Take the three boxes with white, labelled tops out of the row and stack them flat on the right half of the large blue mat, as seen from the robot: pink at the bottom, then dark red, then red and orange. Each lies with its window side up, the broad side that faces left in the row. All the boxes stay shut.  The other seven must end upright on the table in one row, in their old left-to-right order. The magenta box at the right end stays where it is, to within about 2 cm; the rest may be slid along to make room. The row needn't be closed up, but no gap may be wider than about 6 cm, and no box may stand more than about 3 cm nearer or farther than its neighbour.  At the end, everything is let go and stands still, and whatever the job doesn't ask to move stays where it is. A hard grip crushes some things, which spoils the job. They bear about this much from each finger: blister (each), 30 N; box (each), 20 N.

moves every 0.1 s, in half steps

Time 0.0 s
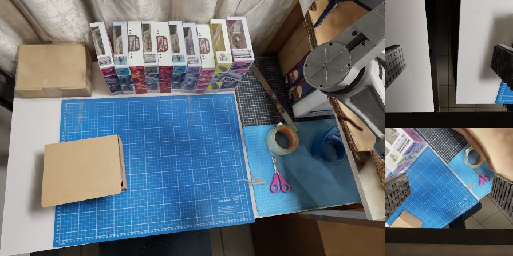C571 R577585320501600498580498440082e556564291 L377657270501600499599499513082e377636233

R482508498500496496500
R466516496503490490500
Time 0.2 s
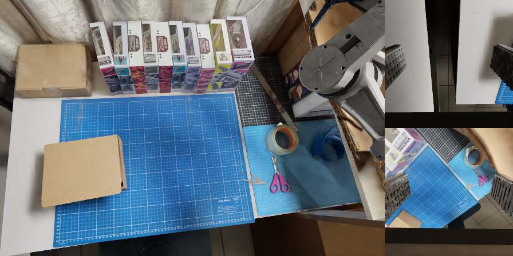C571 R576585320502600498581497441082e555565291 L377657270501600499599499513082e377636233

R431530489506480481500e408532448
R401544486507474473500e382548425
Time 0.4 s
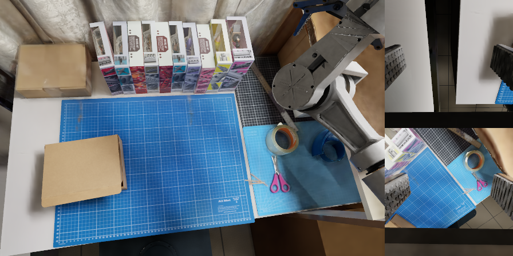C571 R567589318512599502585490448082e544570284 L377657270501600499599499513082e377636233

R375552481506468470494
R371554480508466469494
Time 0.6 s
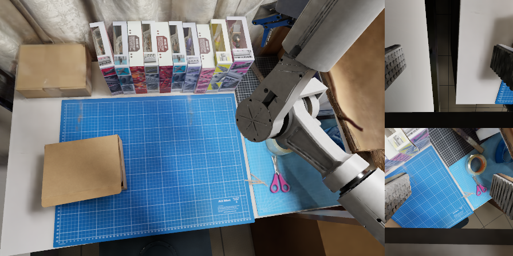C571 R557593317520598505588484455081e535574277 L377657270501600499599499513082e377636233

R371556480508464467493
R371556480508464467500e489568462
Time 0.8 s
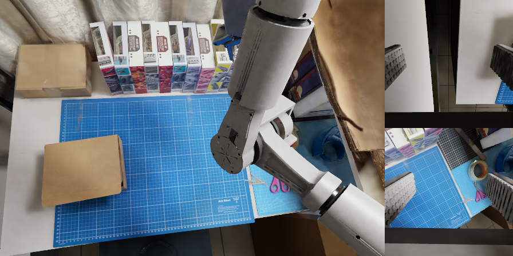C571 R539599315533593514591472468074e527582268 L377657270501600499599499513082e377636233

R378556479507462463500e515554492
R388554478507458457500
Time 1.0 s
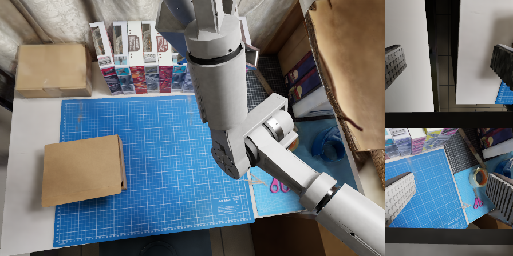C571 R526605313544587523590460480074e528587267 L377657270501600499599499513082e377636233

R412544477501454456494
R432532476499452456494
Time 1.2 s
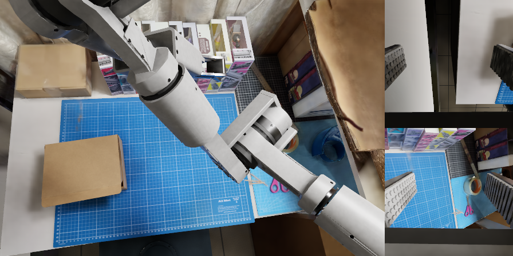C571 R518609310551581529586449493072e528588266 L377657270501600499599499513082e377636233

R461520477497452457494
R479512477493452457500
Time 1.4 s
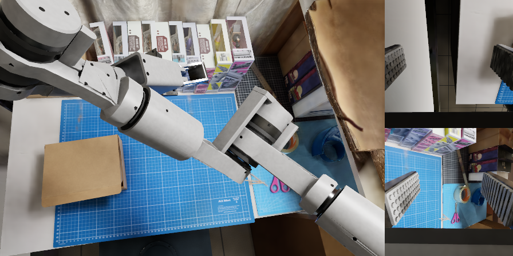C571 R513612307558571540574433512066e528587266 L377657270501600499599499513082e377636233

R485510476493452457500
R489508476493452457500
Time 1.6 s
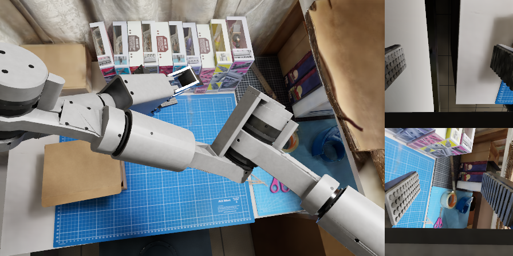C571 R511613304561562549558423526066e528586266 L377657270501600499599499513082e377636233

R487508478493452457500
R487508476493452457500
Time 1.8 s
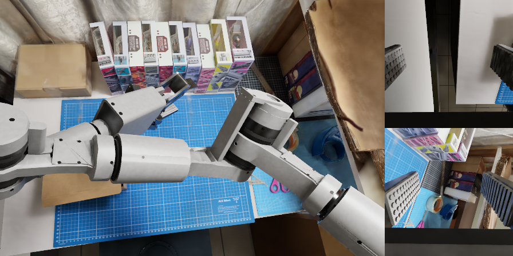C571 R510613302560554559539416537066e529585266 L377657270501600499599499513082e377636233

R487508476493452457495
R487510476493452457495
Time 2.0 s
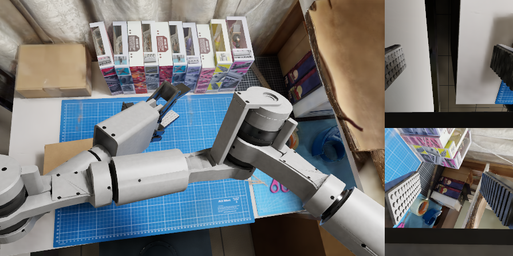C571 R508614299557547568518413545063e529583267 L377657270501600499599499513082e377636233

R488510480493452459495
R490512483493450457500
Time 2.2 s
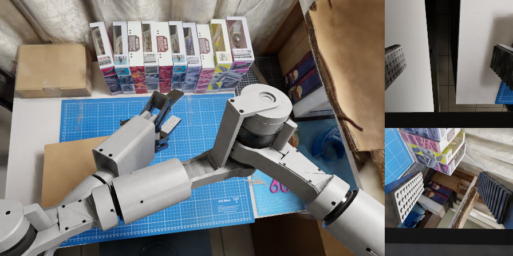C571 R507615297550540577495413549060e529581267 L377657270501600499599499513082e377636233

R501528488491452457500
R512538498489452456500
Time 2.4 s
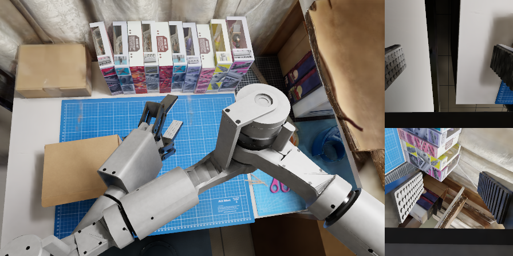C571 R506618296541535584472417548060e530581269 L377657270501600499599499513082e377636233

R527558509488454454500
R538570519488456454500
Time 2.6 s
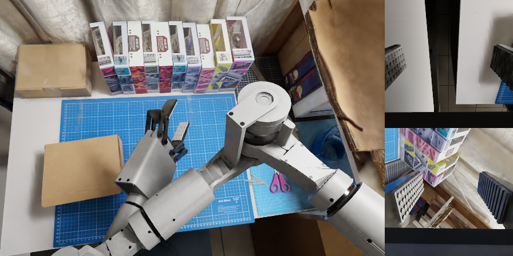C571 R509624297532533589450426545060e535583272 L377657270501600499599499513082e377636233

R549582528488456454500
R556588533486458454500
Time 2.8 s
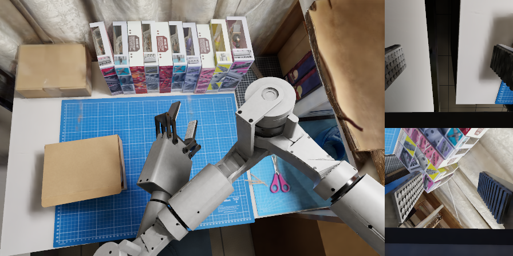C571 R512631300524532592435435540060e539585275 L377657270501600499599499513082e377636233

R560590534486458452500
R560590534486460454500
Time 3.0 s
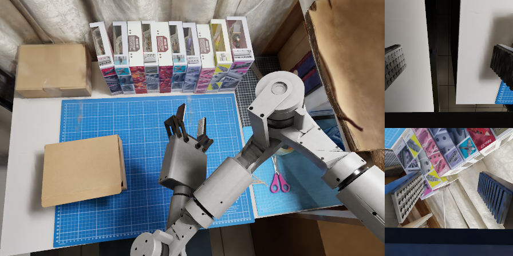C571 R519643304512534593416454528060e548587281 L377657270501600499599499513082e377636233

R560590534486460454500
R560590534486458452500
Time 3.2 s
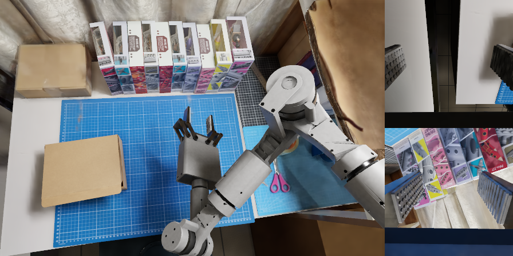C571 R524653308503538592405471515060e556586285 L377657270501600499599499513082e377636233

R561584532488460454500
R559580529487462458500
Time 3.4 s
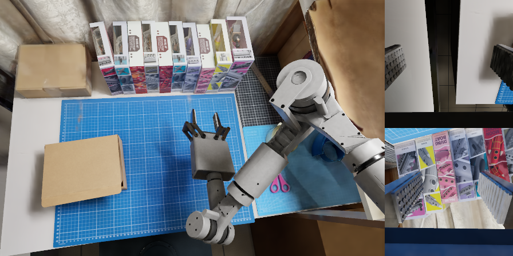C571 R530662311495543590401488501060e562584288 L377657270501600499599499513082e377636233

R544558522492474471500
R533534514496486481500
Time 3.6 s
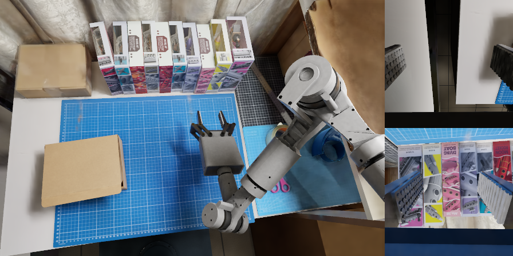C571 R533667313492545589400497493060e565583290 L377657270501600499599499513082e377636233

R516520504497494490500
R508506499
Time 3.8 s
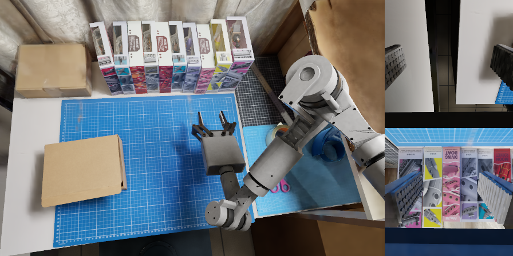C571 R535668314492546588400500491060e566583290 L377657270501600499599499513082e377636233

R506504499
R506504499
R506504497
R504504497
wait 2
R500504518
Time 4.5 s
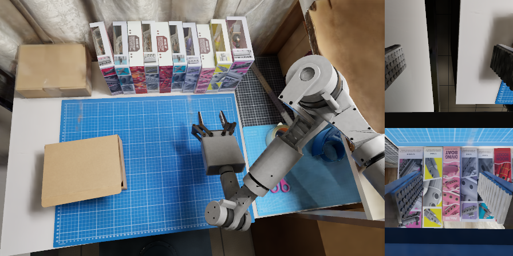C571 R534669314492547588400500491060e566583290 L377657270501600499599499513082e377636233

R496506534
R491512569
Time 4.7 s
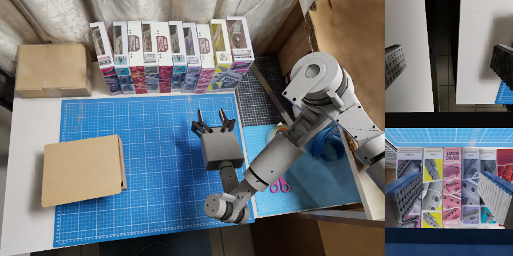C571 R534671319492547588400500490060e568581291 L377657270501600499599499513082e377636233

R486518601
R488510609
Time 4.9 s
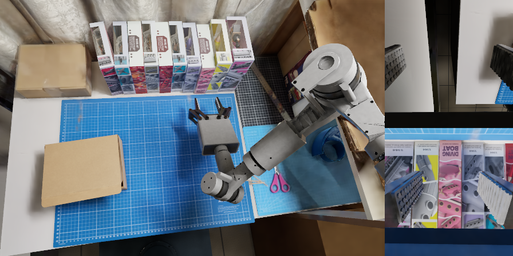C571 R533672327492547588400500490060e571579292 L377657270501600499599499513082e377636233

R491508606
R494502578
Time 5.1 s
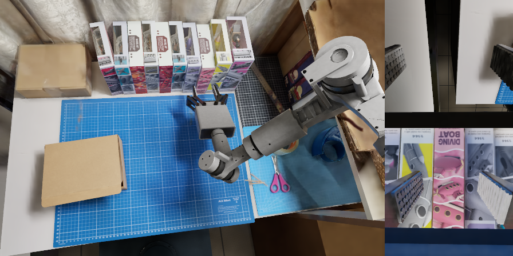C571 R531673340492547588400500491060e574577293 L377657270501600499599499513082e377636233

R498498552
R498498536
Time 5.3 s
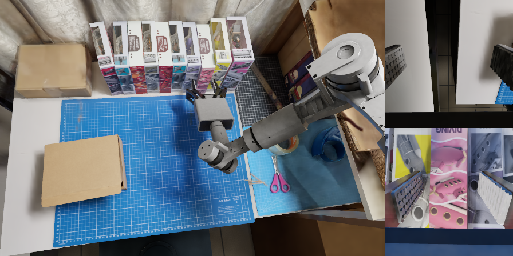C571 R530673344492547588400500491060e575576294 L377657270501600499599499513082e377636233

R499498528
R501500512500500500495
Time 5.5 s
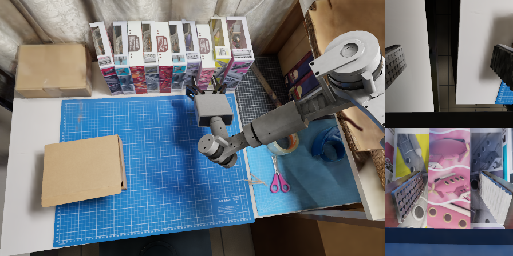C571 R530673347492547588400500491059e576575294 L377657270501600499599499513082e377636233

R502500496500500500495
R501500494500500500495
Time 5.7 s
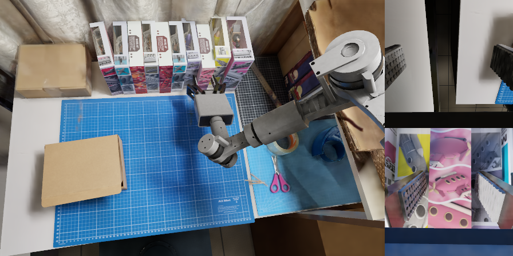C571 R531673347492547588400500491054e576575294 L377657270501600499599499513082e377636233

R500500498500500500495
R500500498500500500495
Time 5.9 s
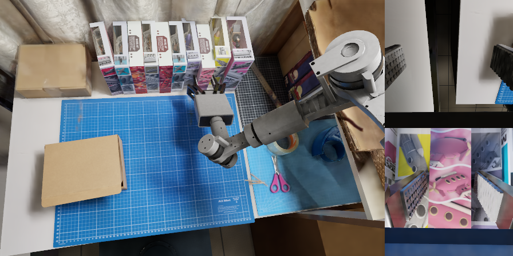C571 R531673347492547588400500491050e576575294 L377657270501600499599499513082e377636233

R500500498500500502495
R500500500500500502495
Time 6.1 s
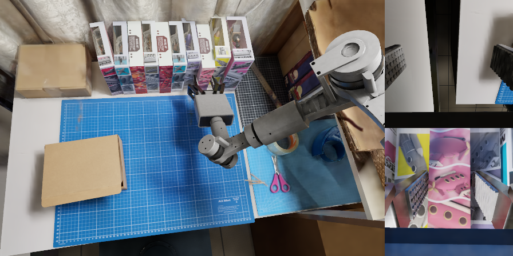C571 R530673347492546588400500490047e576575294 L377657270501600499599499513082e377636233

R500500500500500500495
R498500500500500500495
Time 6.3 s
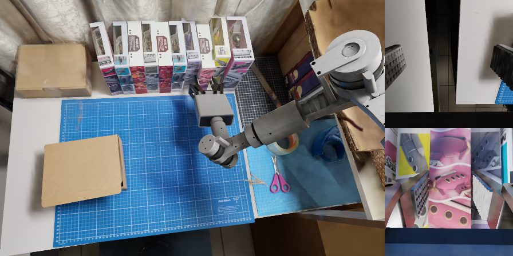C571 R531673347492546588400500490042e576575294 L377657270501600499599499513082e377636233

R500500500500500500495
R500500500500500500495
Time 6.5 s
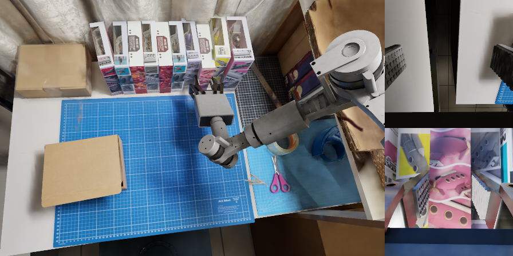C571 R531673347492546588400500491040e576575294 L377657270501600499599499513082e377636233

hold
hold
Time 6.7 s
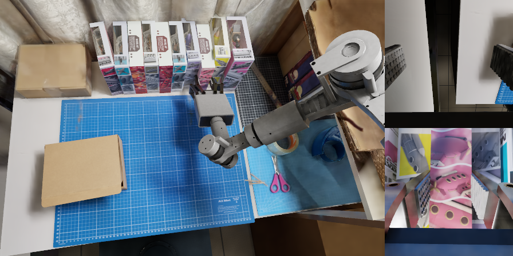C571 R531673347492546588400500491038e576575294 L377657270501600499599499513082e377636233

hold
R501484492500500500495
R502470484500500500495
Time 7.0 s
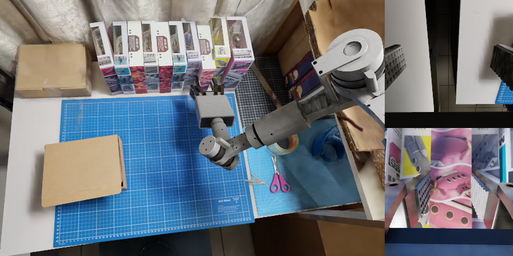C571 R531671345492547588400500491038e576574294 L377657270501600499599499513082e377636233

R502476448500500500495
R506484416500500500507
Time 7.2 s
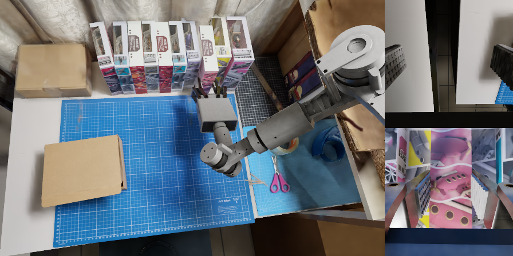C571 R532668339493546589400501491038e575574294 L377657270501600499599499513082e377636233

R504492402
R505492398
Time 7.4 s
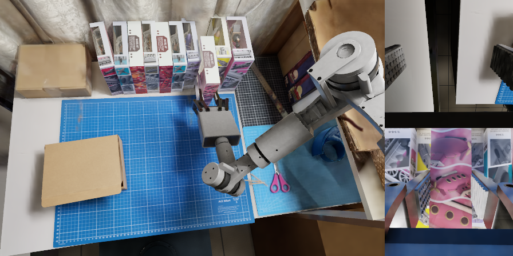C571 R533666328492546588400501491038e573576293 L377657270501600499599499513082e377636233

R505494396
R505496394
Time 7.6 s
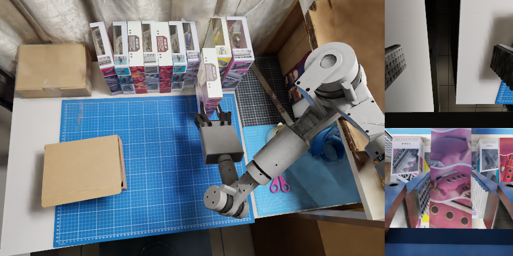C571 R534665317492546588400501491038e570581292 L377657270501600499599499513082e377636233

R505494396497500506500
R505494394495500511500
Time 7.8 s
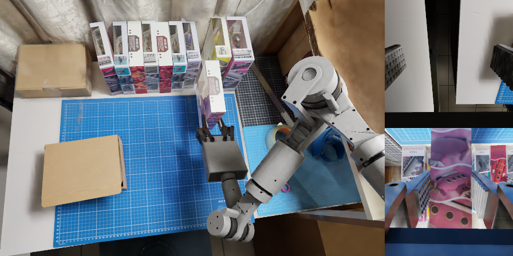C571 R535664306491546588400497492038e567586289 L377657270501600499599499513082e377636233

R506492420490504531500
R506486448486508551500
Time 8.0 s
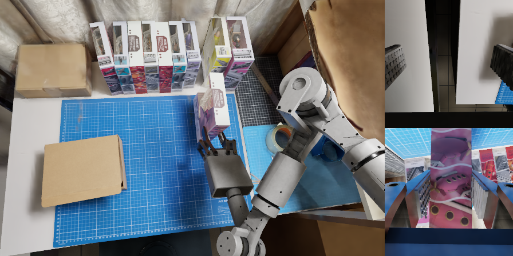C571 R535663298486549586402482494038e567590288 L377657270501600499599499513082e377636233

R510484485485510557500
R509488509483510556500
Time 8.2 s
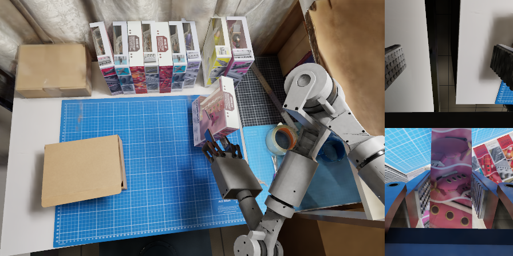C571 R536663296481551584407465500038e568588289 L377657270501600499599499513082e377636233

R501484522487506555500e389390484
R491480523489506559500
